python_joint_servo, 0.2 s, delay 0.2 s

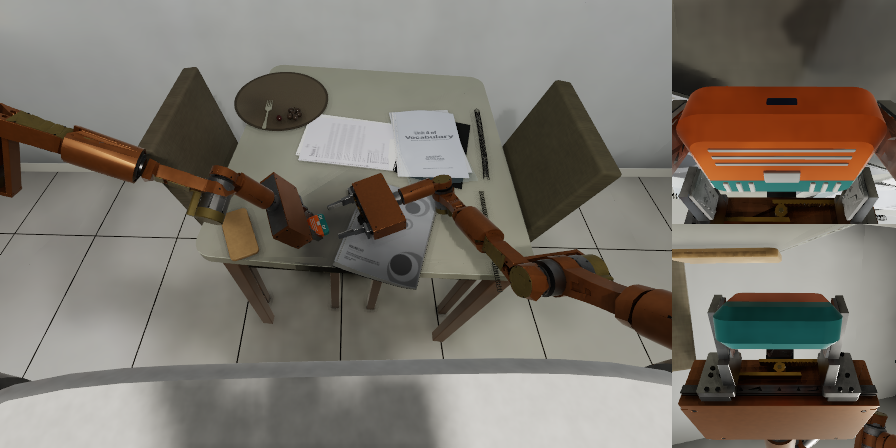R joints 136 -97 -77 -23 76 93 65, 522 -9 68, -28 94 -17, -96 -29 0, 81. L joints 17 68 13 -98 -50 31 145, 506 51 66, 15 -52 -84, 96 28 -1, 59. Base. Head 0 56. Camera 76 3 736, 55 -1 -84, -2 -100 0
right.servo_j([2.375, -1.695, -1.343, -0.406, 1.327, 1.624, 1.142])
right.gripper.move(0.081)
left.servo_j([0.289, 1.190, 0.233, -1.713, -0.877, 0.548, 2.534])
left.gripper.move(0.059)
base.move(0.000, 0.000, 0.000)
head.move(0.000, 0.978)

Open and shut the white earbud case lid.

right.servo_j([2.308, -1.630, -1.408, -0.702, 1.233, 1.658, 1.353])
right.gripper.move(0.069)
left.servo_j([0.258, 1.100, 0.300, -1.775, -0.885, 0.506, 2.534])
left.gripper.move(0.018)
base.move(0.000, 0.000, -0.001)
head.move(0.000, 0.977)
